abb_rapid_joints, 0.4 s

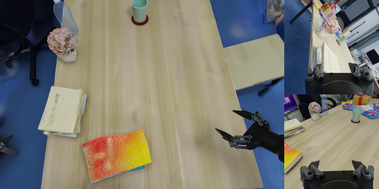R joints -138 34 97 134 58 -28 -35, 337 -277 222, 64 51 -58, 63 -78 1, 86. L joints 126 -39 -74 -96 -93 30 46, 344 439 151, 79 -56 -25, -14 -56 81, 68. Camera 152 -15 859, 42 -1 -91, -6 -100 -2
T_ROB_R: MoveAbsJ [-137.9,34.5,96.8,134.0,58.4,-27.5,-35.1], vmax, fine, tool0;
T_ROB_R: g_MoveTo 86.2;
T_ROB_L: MoveAbsJ [125.5,-38.9,-73.6,-96.5,-93.3,29.8,45.9], vmax, fine, tool0;
T_ROB_L: g_MoveTo 67.9;

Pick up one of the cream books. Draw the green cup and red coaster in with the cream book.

T_ROB_R: MoveAbsJ [-135.7,11.2,84.8,135.1,64.4,-22.7,-18.5], vmax, fine, tool0;
T_ROB_R: g_MoveTo 84.3;
T_ROB_L: MoveAbsJ [104.2,-34.0,-40.6,-79.0,-114.4,32.0,51.8], vmax, fine, tool0;
T_ROB_L: g_MoveTo 55.4;
